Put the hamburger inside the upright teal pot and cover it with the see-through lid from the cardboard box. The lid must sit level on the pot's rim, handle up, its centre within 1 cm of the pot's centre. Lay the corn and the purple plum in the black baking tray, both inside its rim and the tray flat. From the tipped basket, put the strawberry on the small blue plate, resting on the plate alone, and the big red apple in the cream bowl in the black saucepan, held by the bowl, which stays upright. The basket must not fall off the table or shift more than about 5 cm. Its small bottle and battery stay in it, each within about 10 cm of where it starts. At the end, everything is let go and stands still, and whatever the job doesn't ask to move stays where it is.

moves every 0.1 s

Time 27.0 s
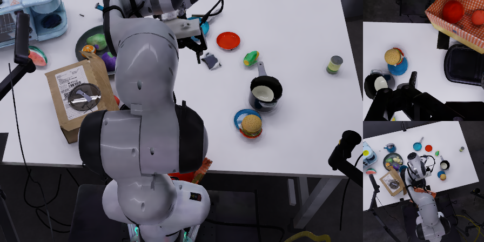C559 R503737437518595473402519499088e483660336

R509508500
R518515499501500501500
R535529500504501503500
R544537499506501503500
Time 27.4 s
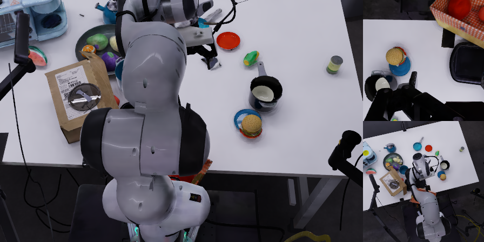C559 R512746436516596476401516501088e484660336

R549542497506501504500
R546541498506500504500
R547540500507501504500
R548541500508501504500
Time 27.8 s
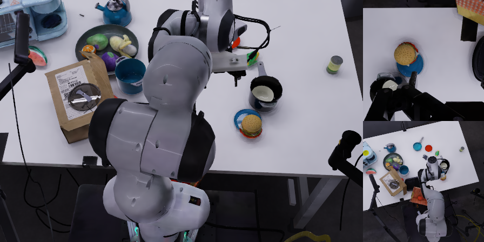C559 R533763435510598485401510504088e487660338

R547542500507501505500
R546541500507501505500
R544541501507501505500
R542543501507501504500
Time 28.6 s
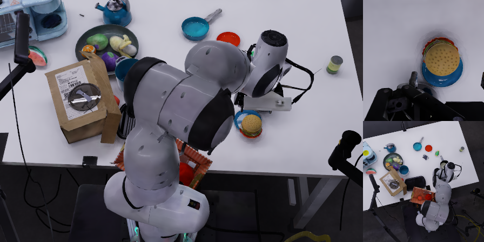C559 R561794434500600498400500507088e497663358

R502507501
R501502501
hold
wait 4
R499513499501500500492
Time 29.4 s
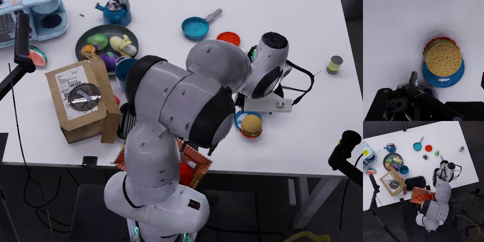C559 R561796434500600499400500507087e498664361

R498527498501500500492
R499537498500500500493
R500536500
R501524502
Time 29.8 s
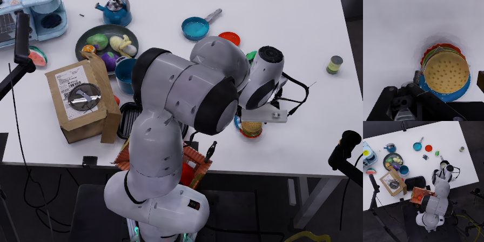C559 R561809433499600499400500507079e500667368

R501517501
R500507501501500500460
R500503501501500500460
R500500501500500500460
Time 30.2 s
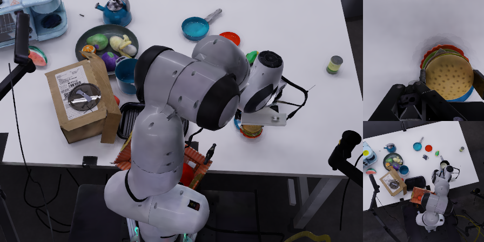C559 R561812433500600500400500507064e501668371

R500500500500500500460
R499501500500500500460
R500501500500500500460
R500501500500500500460
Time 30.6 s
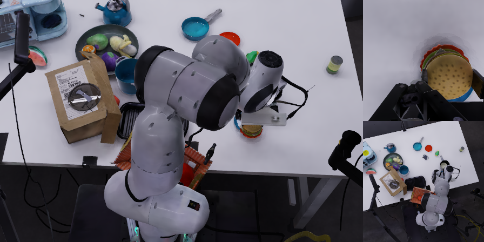C559 R561812433499600500400499507061e501668370

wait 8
R500488500
R499476500
R484465507
R468463514
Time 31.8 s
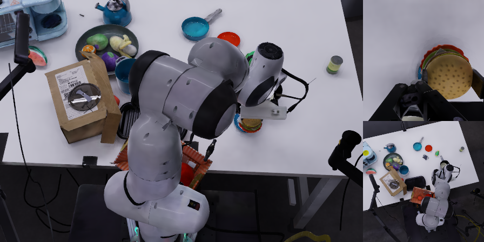C559 R557803435499600500400499507061e499665364

R450473523
R444480526
R442486527
R441487528
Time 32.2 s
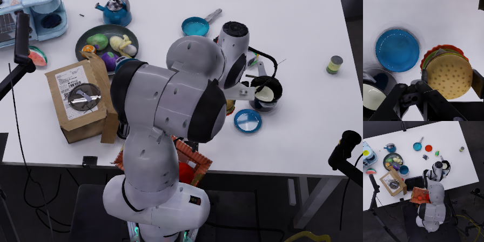C559 R533795447499600500400499507061e492662359

R442486528
R442485528
R443485528
R443487528
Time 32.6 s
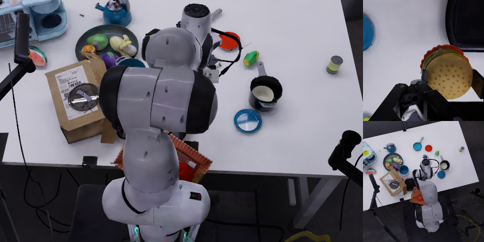C559 R508790460499600501400499507061e488663361

R443488529
R443488529
R443486529
R443486529
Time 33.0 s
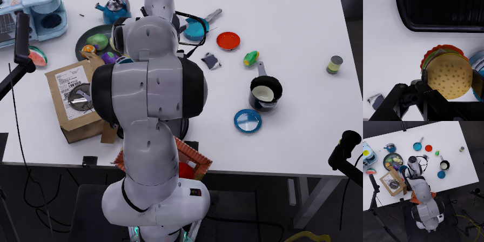C559 R482786472499600500400499507061e483664367

R443488530
R444490530
R452496526
R460502522
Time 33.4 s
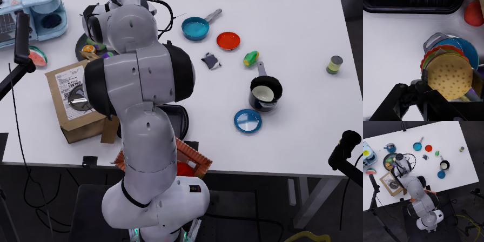C559 R459784484499600500400499507061e479669376

R478509514
R489512508
R499506503
R501498502
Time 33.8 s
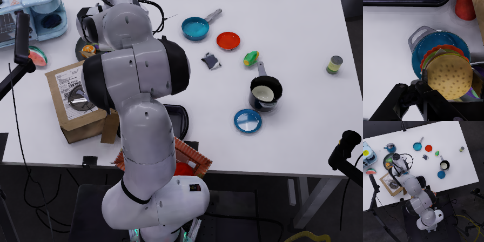C559 R455789487499600500400499507061e477672381

R501495500
R501496499
R501497499
R501497500
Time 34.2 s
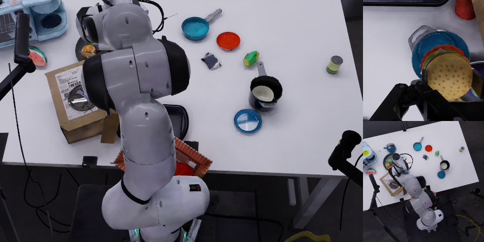C559 R455788487499600500400499507061e477672381

R501497500
hold
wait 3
R501509500
R502519500
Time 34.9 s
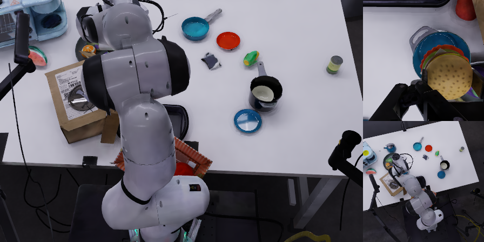C559 R455789487500600500400500507061e477672382

R502529501
R501531502
R500529501
R499528501
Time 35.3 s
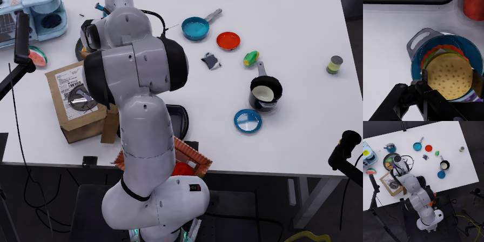C559 R455802487500600500400500507061e476675387

R500526501
R500523502
R500517501
R500513501
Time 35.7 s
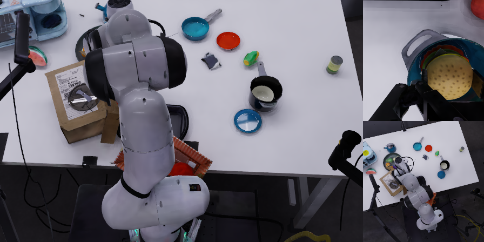C559 R455810487500600500400500507061e476678391

R500507501500500500514
R500503501500500500513
R499500501500500500513
R500500500500500500506
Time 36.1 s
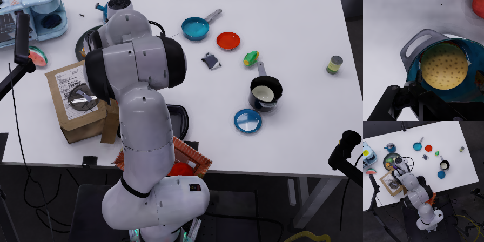C559 R455811487500600500400500507075e475679391

hold
hold
hold
R500489500
R500478500
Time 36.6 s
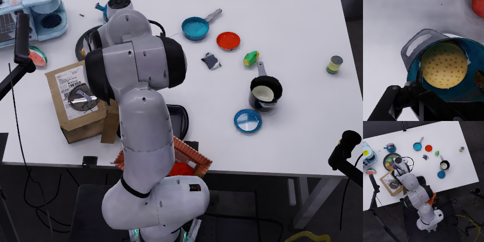C559 R456809487500600500400500507074e476678390

R499466499500499500500
R498465498500498500500
R492470491499493500463
R486474484499488500463
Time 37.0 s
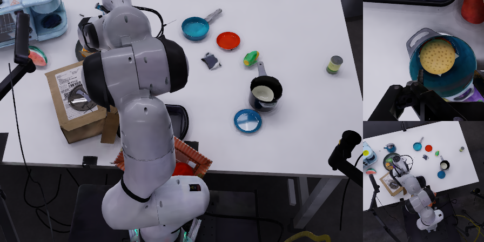C559 R453795485500600500400500500066e476673383

R474475473500480501467
R467475465500474501476
R462478458500471500486
R460480458500469500495
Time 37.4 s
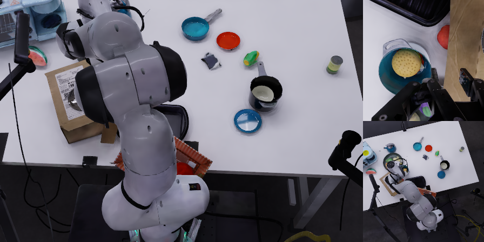C559 R438785471500600500408500460037e475667371

R462483459500470500500
R463483461499472500500
R468485467499478501500
R473487472500484501500
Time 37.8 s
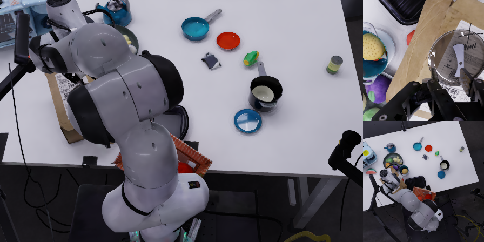C559 R423779457500600500429500429037e474663361

R484492481500490501500
R488495486499494500500
R494498494499497500500
R497499498
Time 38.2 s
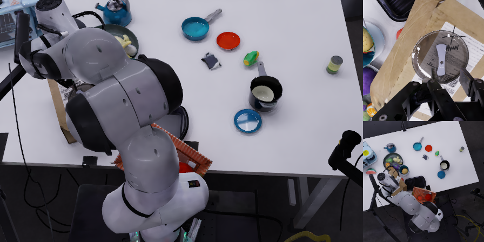C559 R419777452501600500435500424037e474662358

hold
hold
R501511501500499501500
R501523501500498501500
R501531502
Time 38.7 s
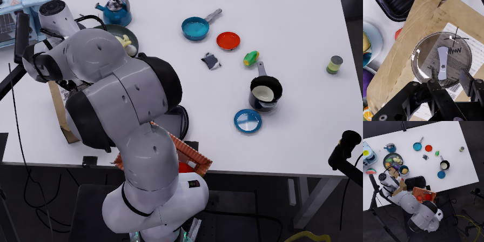C559 R419783452500600499437499423037e473663360

R500528502500498500500
R501519502
R501514501
R500507501501500500464
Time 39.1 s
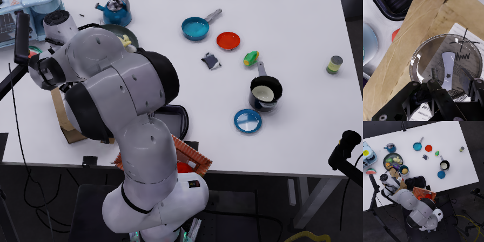C559 R419791452500600499438499422035e472664364

R500502501501500500464
R500499500500500500467
R500499499500500500477
R500499499500500500486
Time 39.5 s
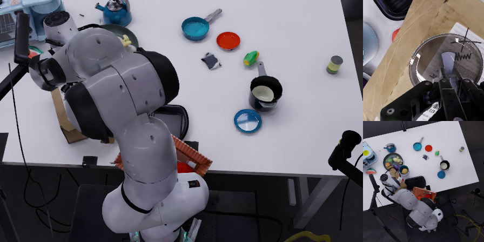C559 R419791452500600499438499422012e472665365

R500499500500500500489
R500500499500500500489
R500500499500500500489
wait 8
R500491501500502500490
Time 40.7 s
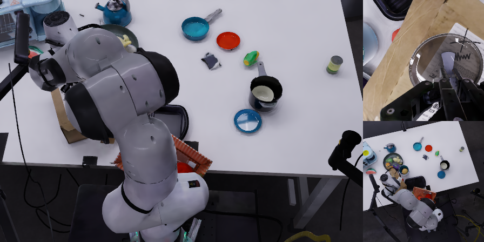C559 R419790452500600500437500422011e472664364

R501481502500504500490
R510477509500510500490
R517482515499516500490
R527493526499524499490
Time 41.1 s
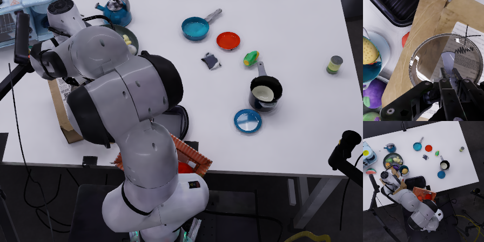C559 R424783457499600500423499437011e474663362

R529498531499530499490
R530501533500533499490
R529503531500534500490
R528504529500534499490
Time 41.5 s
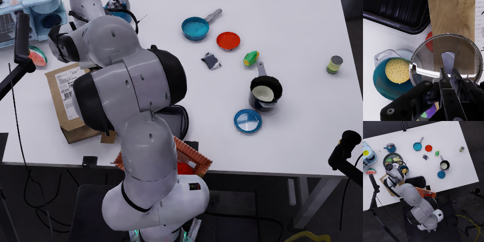C559 R437783469499600500402499483011e475666369

R528505530500534499490
R529508531499533499490
R530510531499533499490
R527515528500529500490
